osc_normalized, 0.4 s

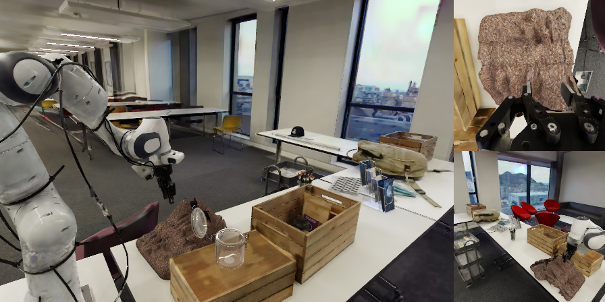R 411 187 232, 15 0 -99, 1 100 0, 53. Camera 22 -729 705, 57 78 -26, 81 -59 3

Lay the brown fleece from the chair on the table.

done
